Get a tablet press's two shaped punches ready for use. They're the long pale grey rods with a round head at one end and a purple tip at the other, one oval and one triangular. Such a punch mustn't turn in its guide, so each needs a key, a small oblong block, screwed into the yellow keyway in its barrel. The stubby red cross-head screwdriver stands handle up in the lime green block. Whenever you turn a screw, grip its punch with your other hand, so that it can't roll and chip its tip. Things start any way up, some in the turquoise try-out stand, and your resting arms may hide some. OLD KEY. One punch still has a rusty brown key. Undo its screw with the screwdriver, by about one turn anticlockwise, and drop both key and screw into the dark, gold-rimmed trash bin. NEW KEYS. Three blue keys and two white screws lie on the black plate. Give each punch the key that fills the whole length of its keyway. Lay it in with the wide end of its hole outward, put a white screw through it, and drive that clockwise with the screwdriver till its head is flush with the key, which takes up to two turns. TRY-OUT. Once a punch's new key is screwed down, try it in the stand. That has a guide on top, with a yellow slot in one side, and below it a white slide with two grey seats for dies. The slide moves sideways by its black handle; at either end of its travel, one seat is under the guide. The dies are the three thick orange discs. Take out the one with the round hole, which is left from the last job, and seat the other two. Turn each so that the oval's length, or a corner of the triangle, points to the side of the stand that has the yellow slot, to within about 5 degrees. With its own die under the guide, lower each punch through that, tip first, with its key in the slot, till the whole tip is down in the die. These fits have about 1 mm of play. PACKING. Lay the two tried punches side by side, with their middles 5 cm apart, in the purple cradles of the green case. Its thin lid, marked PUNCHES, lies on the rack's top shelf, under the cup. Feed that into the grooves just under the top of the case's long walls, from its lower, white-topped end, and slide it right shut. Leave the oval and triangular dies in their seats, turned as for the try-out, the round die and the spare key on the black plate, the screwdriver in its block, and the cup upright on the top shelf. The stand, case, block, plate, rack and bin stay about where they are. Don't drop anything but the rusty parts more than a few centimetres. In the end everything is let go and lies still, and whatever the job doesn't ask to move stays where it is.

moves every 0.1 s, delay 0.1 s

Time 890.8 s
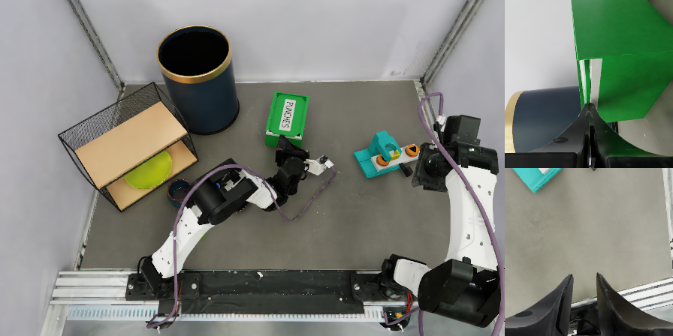C561 R598697347514590542595500470026 L519721399520512597498599488000

R482505530504503496500 L498500494
R483502533506504495500 L497500493
R475503539506502495500 L496500492
R481501533505502496500 L496500492
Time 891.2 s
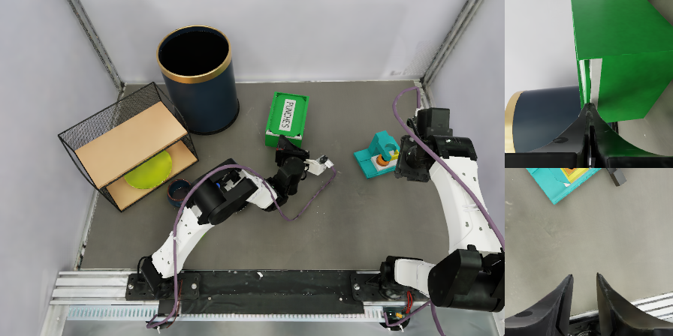C561 R591700354515589542596497472026 L519721399520512597498599488000

R482498535507504496500 L495500491
R481496536509504496500 L495499490
R474497542509502496500 L496499488
R479497534508502497500 L497497489
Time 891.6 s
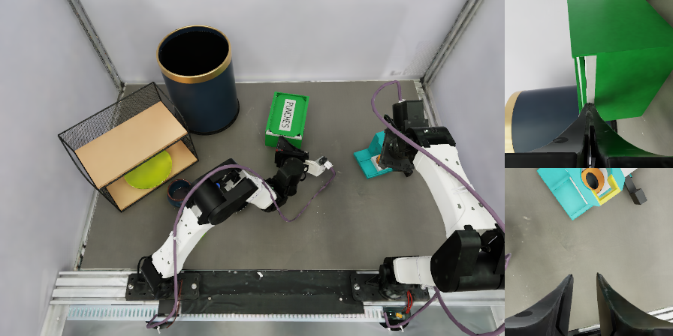C561 R584701363517587546596496472026 L518722398520513597497599487000

R480497535508503497500 L498495490
R480496536509503496500 L499493491
R473497542510502496500 L499493491
R478498535508501497500 L499493491
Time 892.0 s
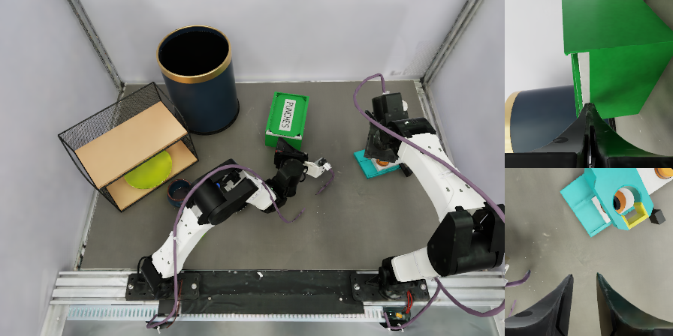C561 R577703372519585549596495473026 L518723398520513597496599487000

R478498534508502497500 L499493491
R478496536509502497500 L499492493
R472496542511501497500 L499488496502499497500
R477497534509501498500 L498486500503498497500
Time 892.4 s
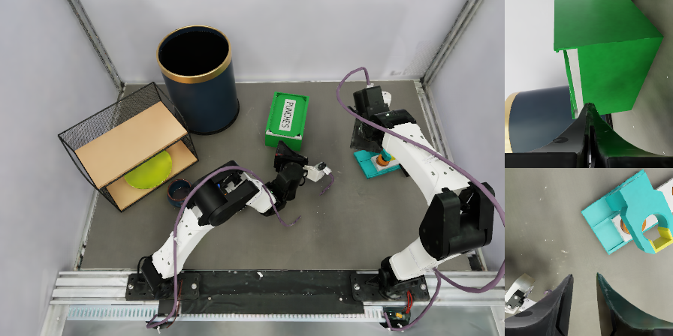C561 R569704383520582554596494474026 L518724396521514597495599487000

R477498533509501498500 L498487501502498497500
R477496535509502498500 L498492501
R470496542511501498500
R475497533509501499500 L500503501
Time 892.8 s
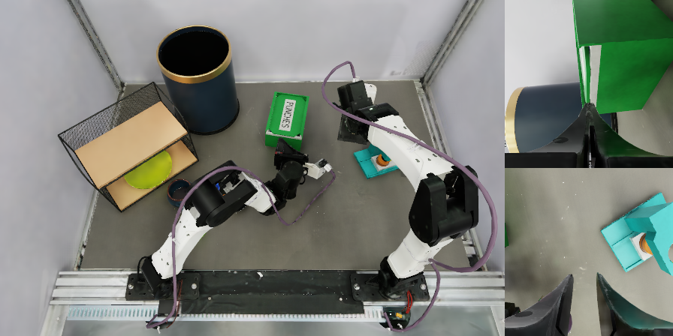C561 R563705391520579558597494475026 L518720396520511597498599489000

R475499532509501499500 L500504501
R476497534509501499500 L500504500
R470496542511501499500 L500504500
R474497533509500500500 L500504500
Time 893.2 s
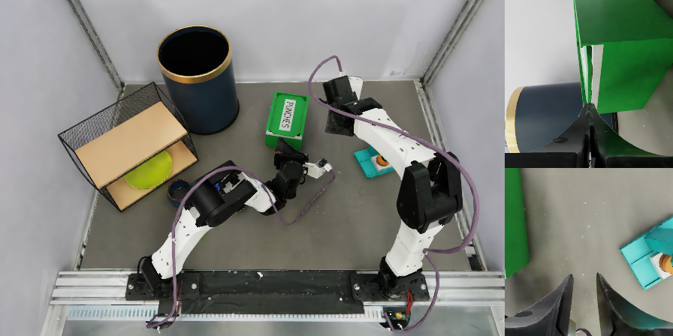C561 R556706400519576562597495476026 L518720396520511597498599489000

R474499531509500500500 L500504500
R474497532509501500500 L500504500
R468495541511501500500 L500504500
R473497533510501500500 L500504500
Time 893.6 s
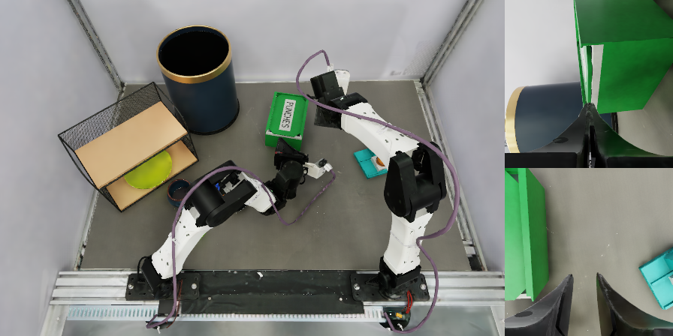C561 R549708409518572567597497477026 L518720396520511597499599489000

R474500529509500500500 L500504500
R478499526508501501500 L500503501
R477496529509501501500 L500503500
R477497527509501501500 L500503500
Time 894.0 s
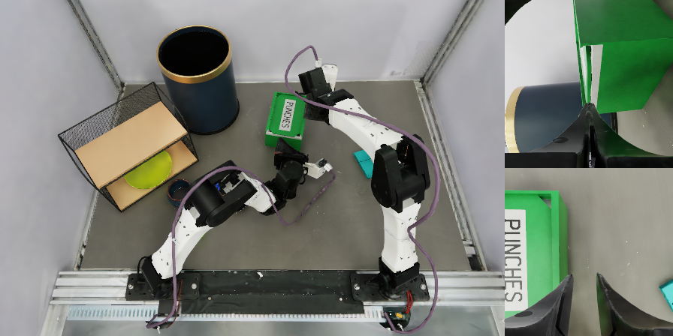C561 R543709417517569571598499478026 L518720396520511597498599489000

R479498521507500501500 L500502500
R484497515506501500500 L500502501
R489499512505501500500
R492501508505501500500
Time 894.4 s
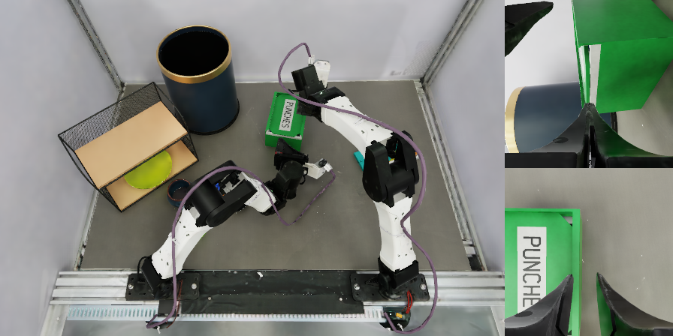C561 R539711421516567573598500479026 L518720396520512597498599488000

R492504507504501500500
R492507506504501500500
R493511504503501499500
R493514503
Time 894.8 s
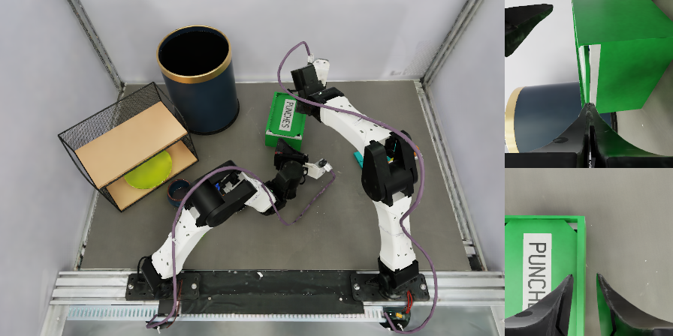C561 R538710423515565575598502479026 L518720396520512597498599488000

R494515501
R495514500
R496513498
R496510498
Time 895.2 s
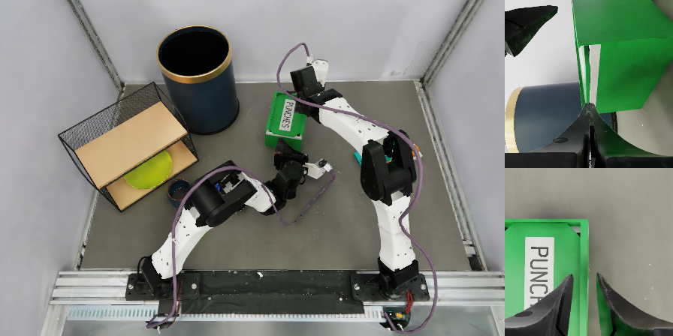C561 R538712424515564575598503479026 L518720396520512597498599488000

R496510498
R496509498
R496509498
R497509497
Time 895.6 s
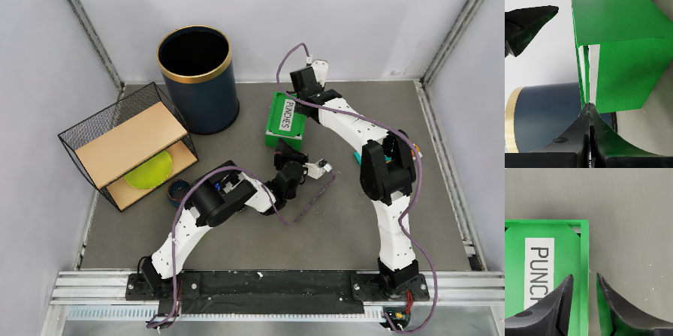C561 R537712424515563576598502479026 L518721396520512597498599488000

R498507498
R500503499
R502499501
R501498501
